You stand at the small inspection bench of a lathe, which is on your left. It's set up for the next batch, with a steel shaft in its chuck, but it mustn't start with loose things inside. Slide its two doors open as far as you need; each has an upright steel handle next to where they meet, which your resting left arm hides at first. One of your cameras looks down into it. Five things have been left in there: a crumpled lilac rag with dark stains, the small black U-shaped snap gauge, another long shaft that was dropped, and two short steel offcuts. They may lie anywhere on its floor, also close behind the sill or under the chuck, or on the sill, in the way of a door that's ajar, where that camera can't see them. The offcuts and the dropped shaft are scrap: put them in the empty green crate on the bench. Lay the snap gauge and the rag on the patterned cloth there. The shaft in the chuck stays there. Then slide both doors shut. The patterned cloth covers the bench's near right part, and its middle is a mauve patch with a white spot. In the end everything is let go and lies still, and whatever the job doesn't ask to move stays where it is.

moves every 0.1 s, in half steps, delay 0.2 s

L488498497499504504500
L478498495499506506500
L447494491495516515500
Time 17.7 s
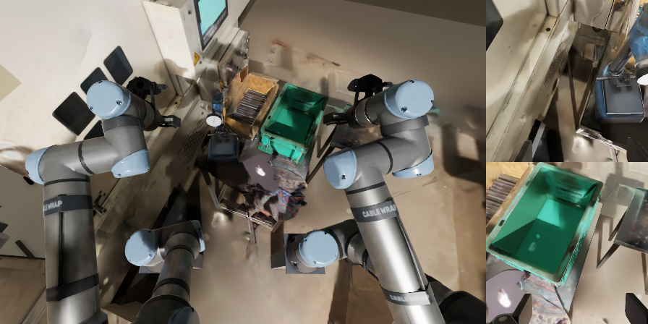C563 R585649364500587549600501498087 L435652362498589546600501501087

L417490484491524523500
L389486476487534530500
L367482469484544535500
L367480461481552539500
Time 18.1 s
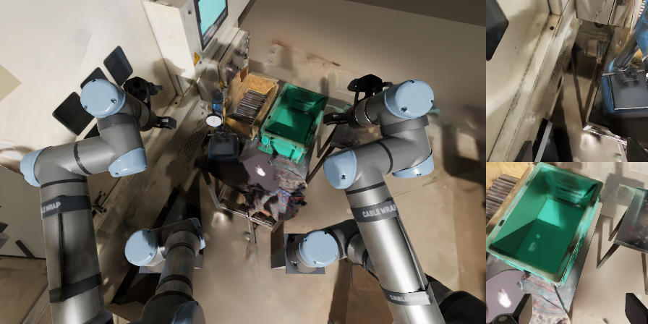C563 R585649364500587549600501498087 L427651361496590544600508494087

L373478452481560541500
L391476444479568542500
L407476439479572542500
L423476432477576540500
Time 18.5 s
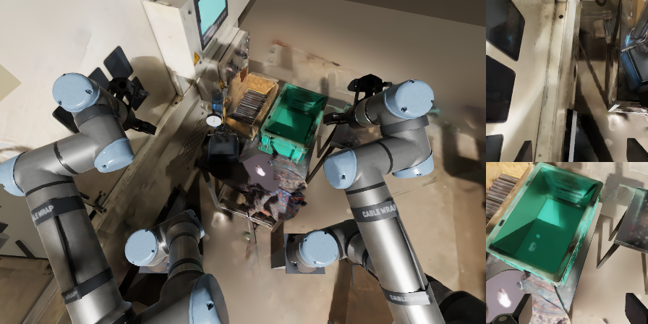C563 R585649364500587549600501498087 L412649356490592539593523471087

L434476428477580540500
L439476423475580538488
L444476420474578537488
L444474416472576533477
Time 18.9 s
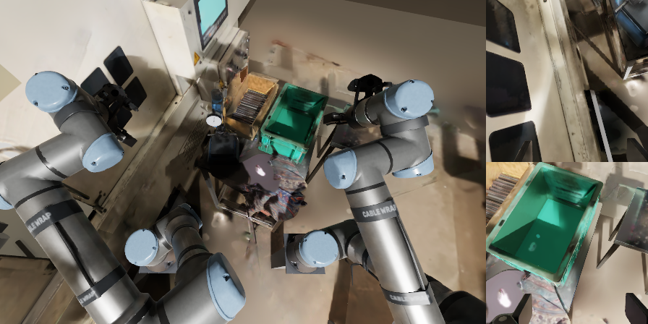C563 R585649364500587549600501498087 L401646347485593533571533438087

L445474414471574531477
L443474412471572529475
L443474412470570526478
L444474410470568524475
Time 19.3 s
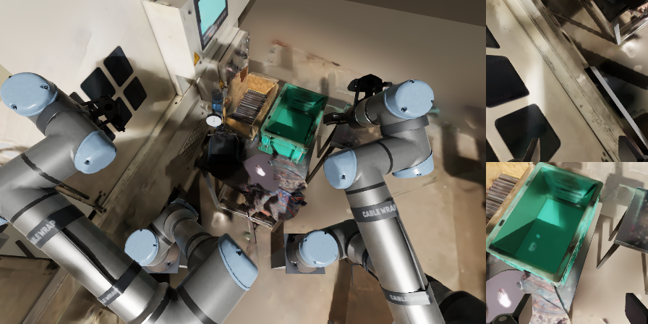C563 R585649364500587549600501498087 L395644338482594528547533418067

L444474410469566522477
L445474406468562518475
L445474404466562515478
L445472404467560511486
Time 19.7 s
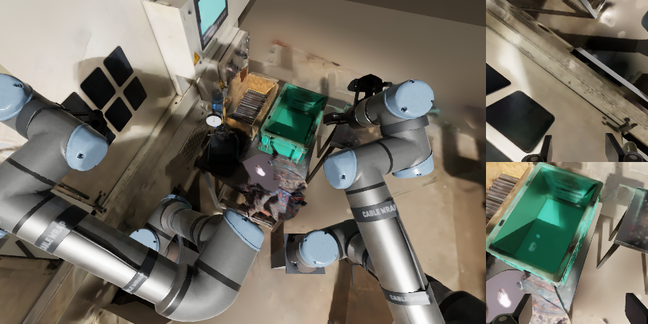C563 R585649364500587549600501498087 L388641328480596521518525405045

L447472405467560509490
L447472407470558508500
L446472411474558507500
L447484421478552506500
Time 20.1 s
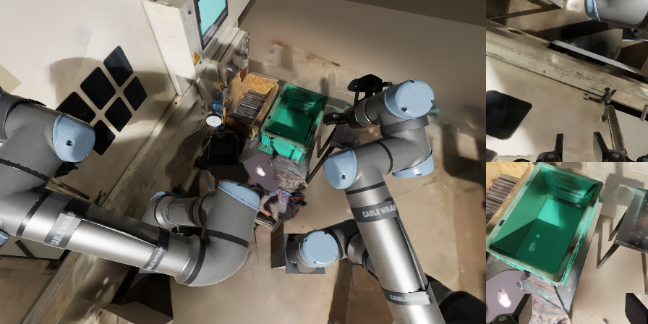C563 R585649364500587549600501498087 L381638316479597513493512401032

L451496432483546504500
L461514455487534503500
L469528471491522502500
L481528484496514501500
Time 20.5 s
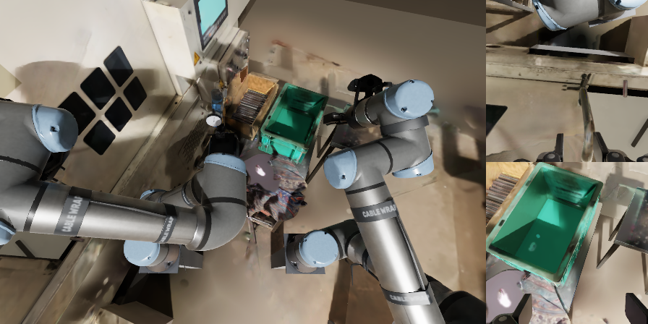C563 R585649364500587549600501498087 L375636307479597508472502404031

L488522491498508502500
L495514497
L496506499
hold
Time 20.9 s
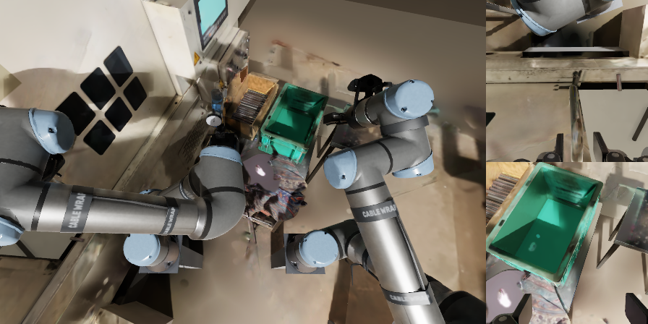C563 R585649364500587549600501498087 L373639305479597508466500406031

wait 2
L498512502
L496524501
L491546504
L489566506
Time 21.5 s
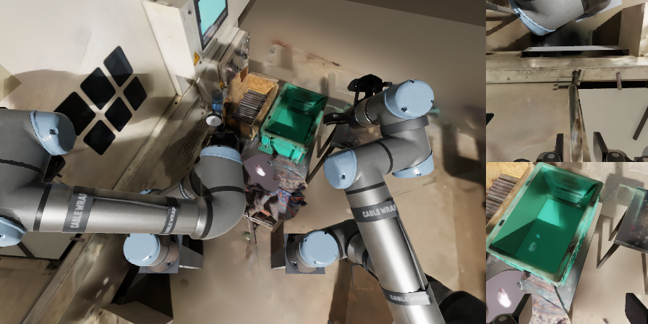C563 R585649364500587549600501498087 L372640305479597508466500406031

L487570505
L487570505
L492550509
L497534514
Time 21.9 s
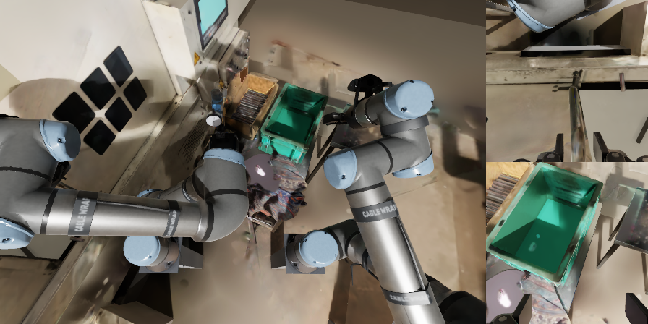C563 R585649364500587549600501498087 L371648306479597508466500406031

L502518517
L506508520
L510504529
L514502538
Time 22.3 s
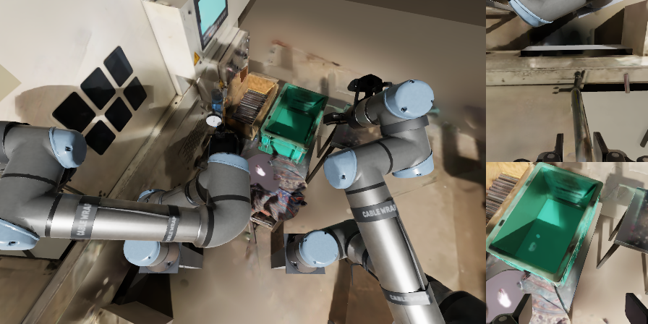C563 R585649364500587549600501498087 L371651307478597508466500406031

L523502564
L530502586
L543500616
L551500642
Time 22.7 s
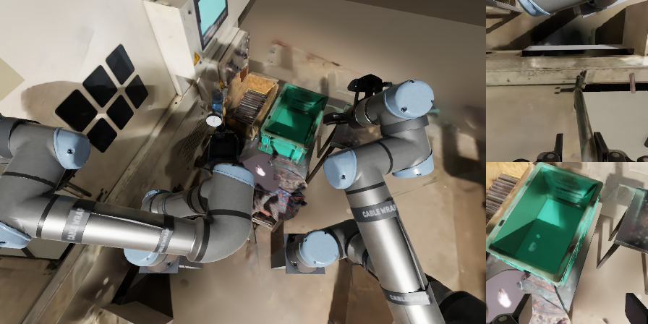C563 R585649364500587549600501498087 L372652313478597508466500406032

L558498660
L563498671
L566498678
L567498682
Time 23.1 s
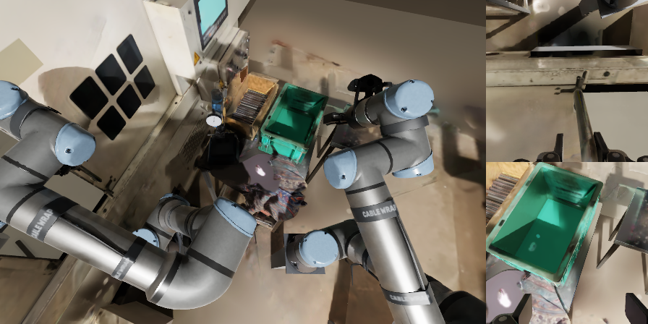C563 R585649364500587549600501498087 L378652329479598507466500406032

L567498682
L567498684
L567498684
L569498685
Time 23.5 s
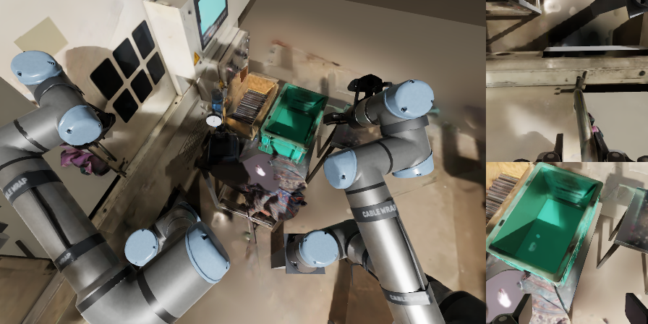C563 R585649364500587549600501498087 L386652350479598507466500406032

L569498685
L567498682
L567498680
L566500678
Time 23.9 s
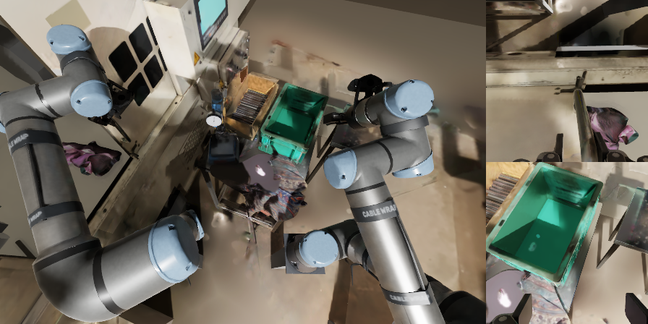C563 R585649364500587549600501498087 L394652372479598507466500406032

L558500658
L550500638
L540500607
L530500580
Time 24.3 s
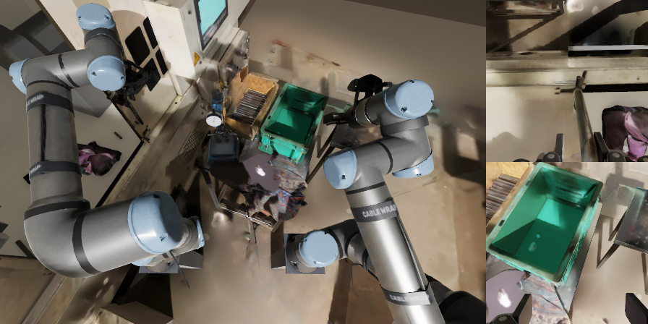C563 R585649364500587549600501498087 L401652392479597508466500406032

L520500551
L514500532
L508500518
L504500509
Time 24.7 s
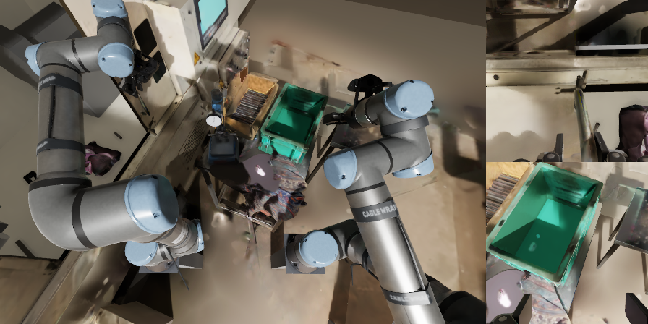C563 R585649364500587549600501498087 L404652401479597508466500406032

L503500505
L503500505
L503500503
L503500503
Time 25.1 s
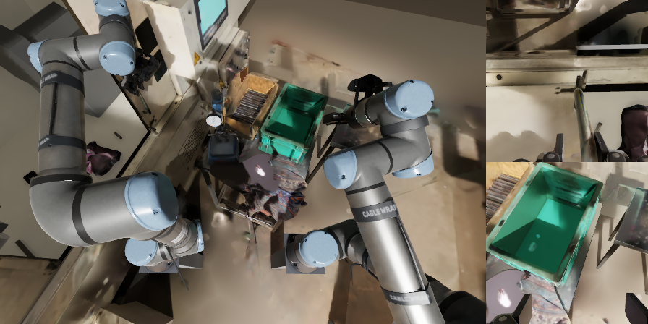C563 R585649364500587549600501498087 L404652402479597508466500406032

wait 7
L501498496
L500498492
L518492483
L534486477
L548474465
L560464458
L544444438
L527428422
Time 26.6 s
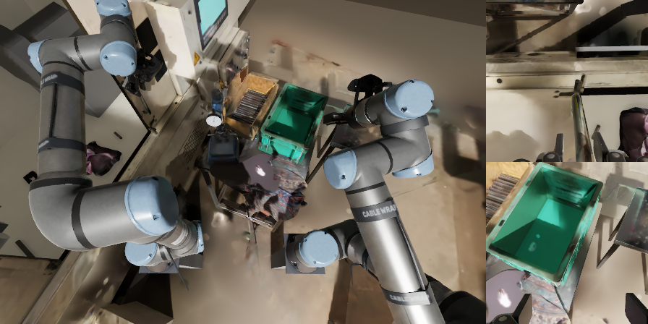C563 R585649364500587549600501498087 L408650399479597508466500406032

L493420390
L466420362
L441424338
L426432322
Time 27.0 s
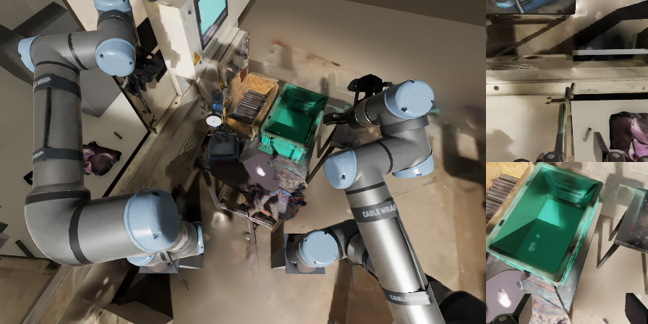C563 R585649364500587549600501498087 L410641388479597508466500406032

L417436314
L412438309
L411440307
L411440307
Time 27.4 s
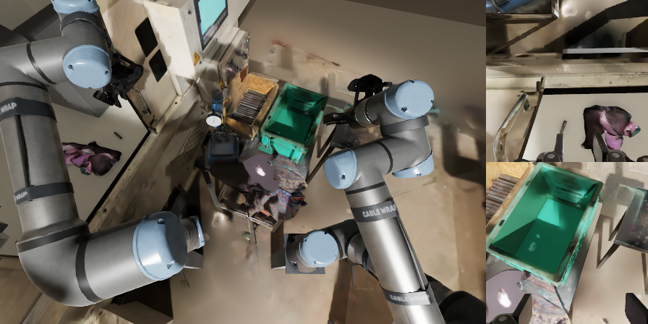C563 R585649364500587549600501498087 L401633367479597508466500406032

L411440307
L411440307
L414442312
L417444314
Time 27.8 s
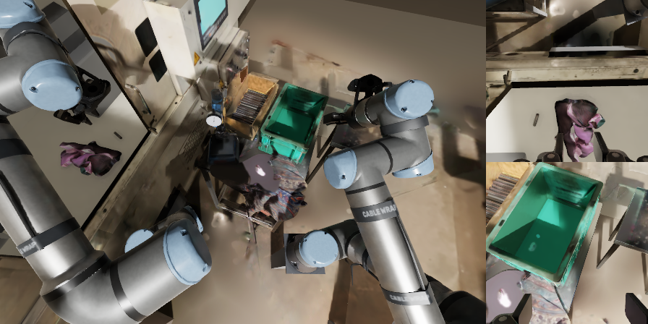C563 R585649364500587549600501498087 L389626344479597508466500406032

L423444326
L429446337
L434450349
L439452358
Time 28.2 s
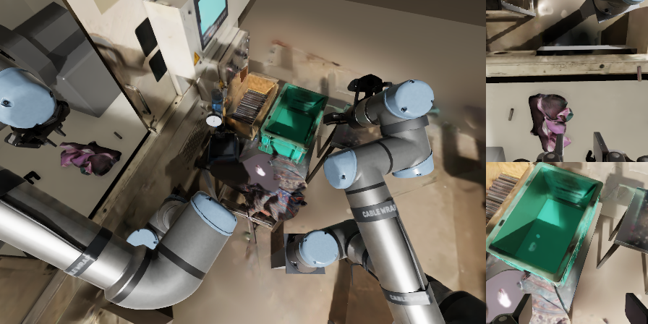C563 R585649364500587549600501498087 L378619322479598508466500406032

L445454365
L448456370
L456456372
L460456371
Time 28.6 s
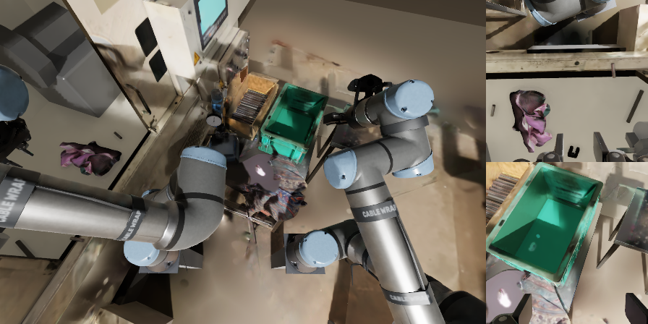C563 R585649364500587549600501498087 L371613304479598508466500406032

L467456368
L474454365
L480452357
L488450348
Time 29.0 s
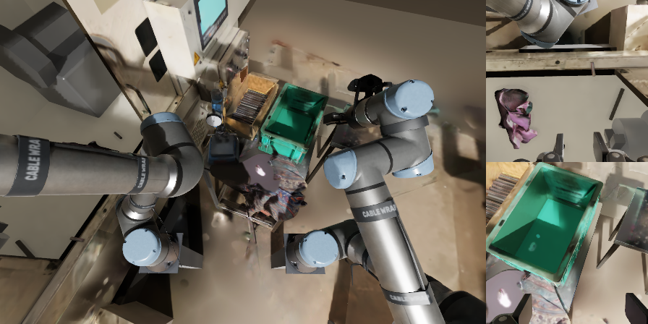C563 R585649364500587549600501498087 L366608289479597508466500406032

L487448332
L486448317
L481458324
L476466335
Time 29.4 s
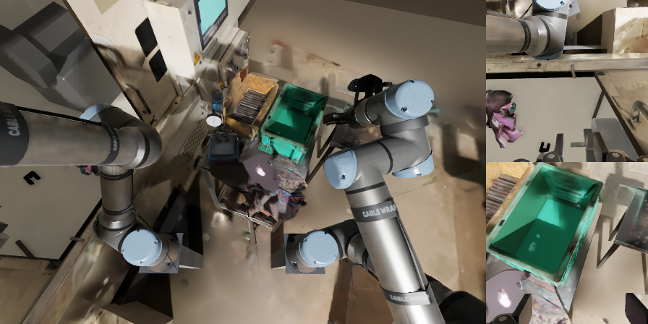C563 R585649364500587549600501498087 L364602270479597508466500406032

L477478370
L478486401
L483492435
L490494461
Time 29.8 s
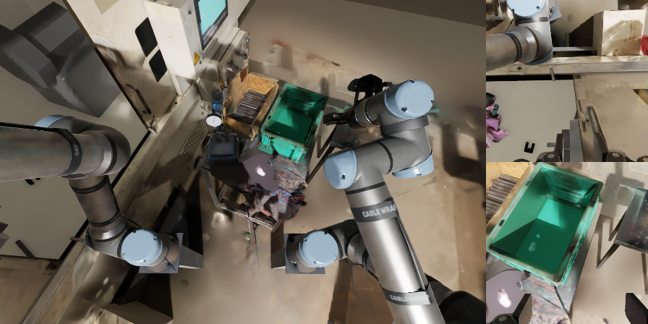C563 R585649364500587549600501498087 L361599251479597508466500406032

L494496478
L496498489
L499498496
hold
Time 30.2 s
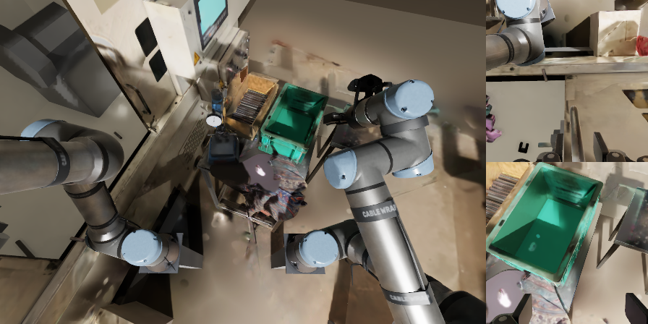C563 R585649364500587549600501498087 L360598247479597508466500406032

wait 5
L490504506
L479508510
L460514516
L442522522
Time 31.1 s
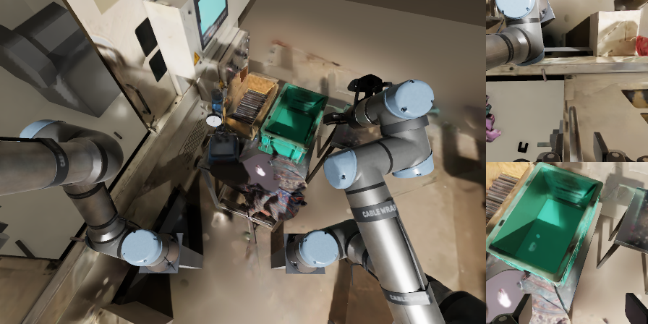C563 R585649364500587549600501498087 L359598247479597508466500406032

L440522520
L443520516
L458516507
L470510498
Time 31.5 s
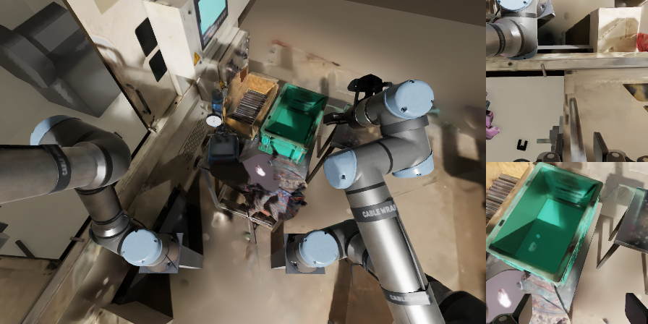C563 R585649364500587549600501498087 L353600249479597508466500406032

L480506488
L487504483
L486502468
L483502457
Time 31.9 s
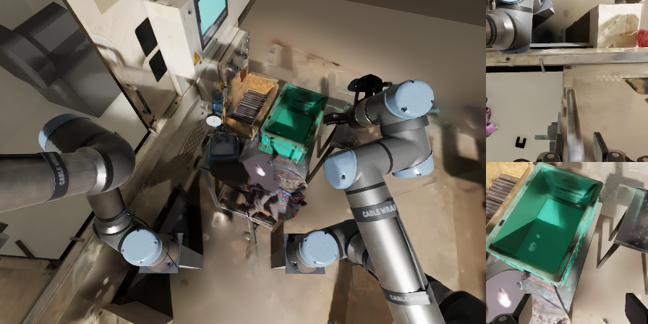C563 R585649364500587549600501498087 L349601249479597508466500406032

L476500431
L467500407
L457500378
L448500354
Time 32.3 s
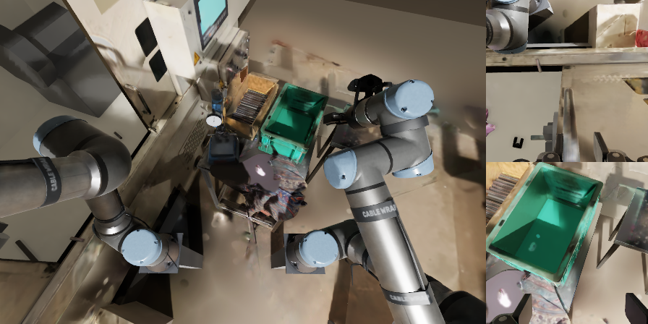C563 R585649364500587549600501498087 L347601244479597508466500406032

L442500340
L440500334
L447502349
L453502369
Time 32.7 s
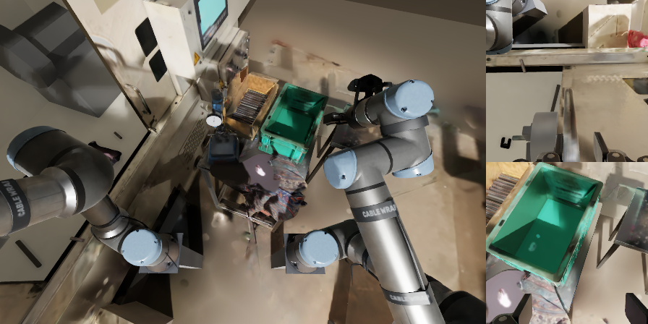C563 R585649364500587549600501498087 L341601227479597508466501406032

L465502398
L474502423
L482500449
L489500467
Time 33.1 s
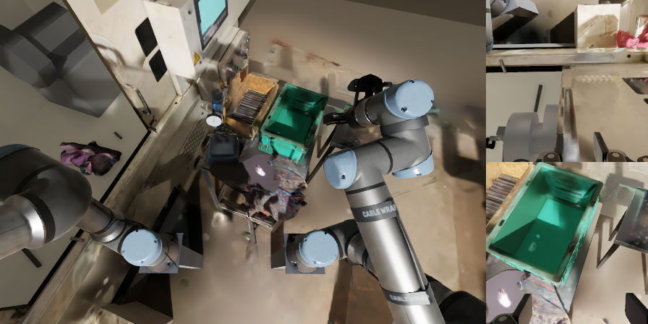C563 R585649364500587549600501498087 L336601212479597508466500406032

L494500480
L496500489
L499500494
L499500496
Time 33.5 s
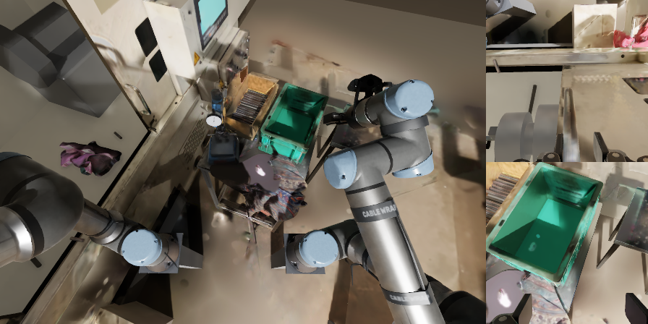C563 R585649364500587549600501498087 L335601209479597508466500406032

L499500496
L499500496
L499500496
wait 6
L503500503
L507500508
L526492502
L544486495
L566480488500498500500
L580474480
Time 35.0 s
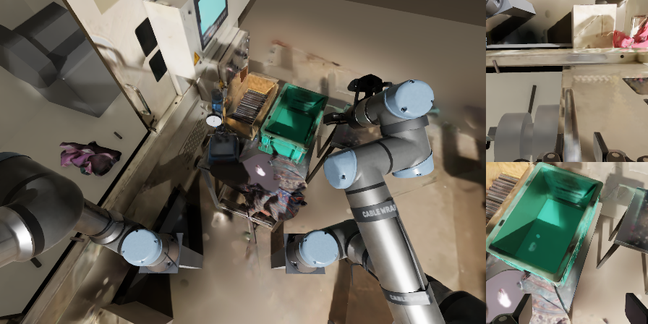C563 R585649364500587549600501498087 L336601209479597508466500406032

L580492497501486494500
L576510516503478488500
L571548552504464480500
L564582583505452475500
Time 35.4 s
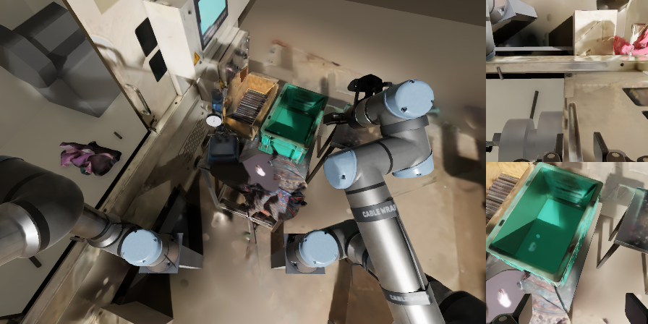C563 R585649364500587549600501498087 L345599207480598508469501405032

L552616611502454474500
L539640631499458475500
L524656644494470478510
L513666648492480480510
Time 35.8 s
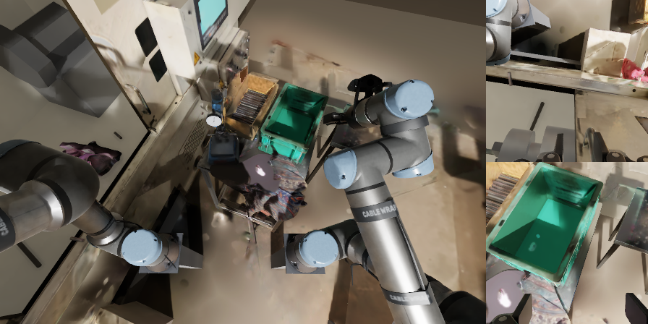C563 R585649364500587549600501498087 L352609218488599507487505401032

L502674650491492484517
L497678649490498488517
L491682645492504490517
L490684643493506492514
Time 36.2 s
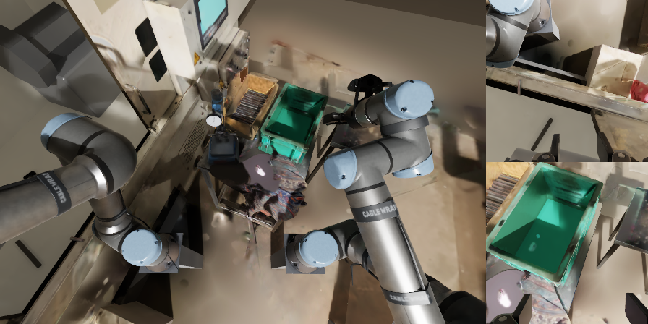C563 R585649364500587549600501498087 L353629236496600503495503400042

L488686639495508495511
L489688637497510495509
L488692632497510497500
L488694630498510498500
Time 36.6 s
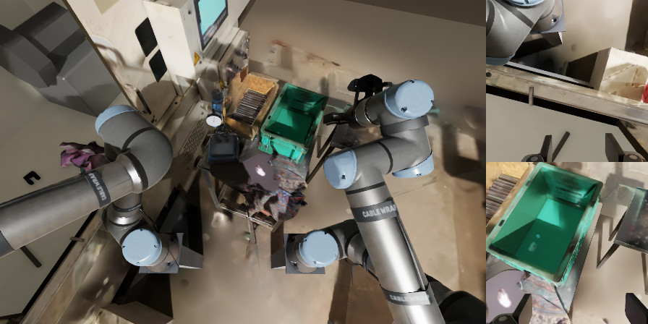C563 R585649364500587549600501498087 L352651253499600501492501400056

L490698623498510498500
L491700617500510498500
L495690591500508500500
L498678567
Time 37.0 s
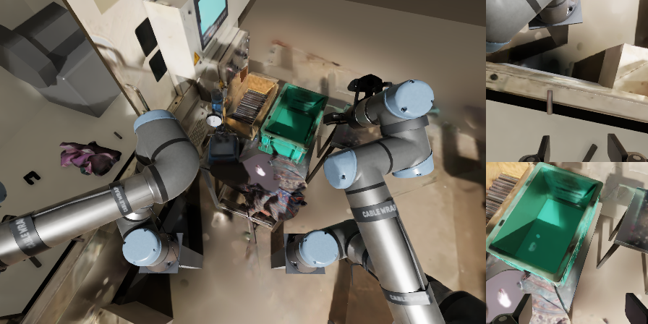C563 R585649364500587549600501498087 L350674268500600500488500401057

L501644543
L503614525
L503576515
L503546507
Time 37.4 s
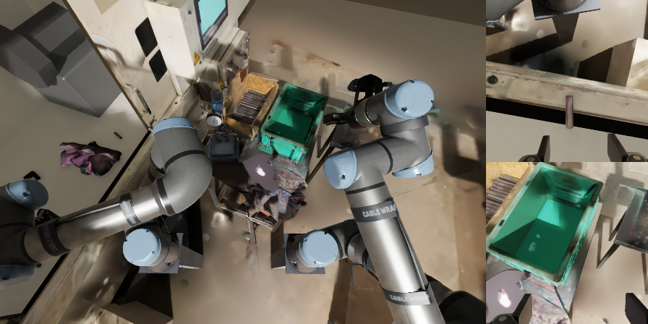C563 R585649364500587549600501498087 L349694276500600500486500401057

L501526504
L500512502
L500506502
hold
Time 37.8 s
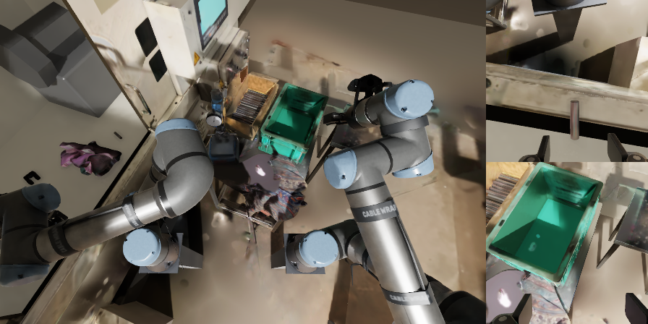C563 R585649364500587549600501498087 L349699276500600500485500401057

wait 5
L500508498
L500518498
L498542498500502500500
L498562498
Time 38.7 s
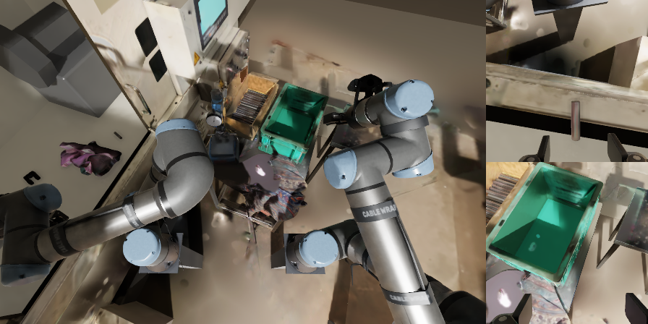C563 R585649364500587549600501498087 L349700277500600500485500401057

L498572498
L498574498
L500564498
L500554498
